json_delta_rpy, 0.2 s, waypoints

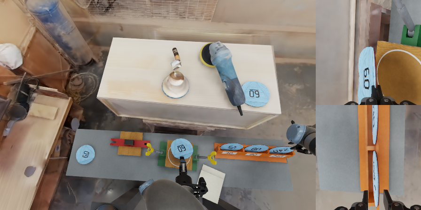R 400 -592 848, -20 0 -98, 98 -1 -20, 26. L 297 -8 867, 79 0 -61, -61 -6 -79, 3. Camera 252 84 1770, 35 5 -94, 6 -100 -3

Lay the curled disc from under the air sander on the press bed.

{"right": {"position": {"x": 0.2, "y": 0.1, "z": 0.2}, "rotation": {"roll": 0.0, "pitch": 0.1, "yaw": 0.0}}, "left": {"position": {"x": -26.8, "y": 6.3, "z": -24.8}, "rotation": {"roll": -1.3, "pitch": -3.1, "yaw": 0.9}, "grip": 0.00}}
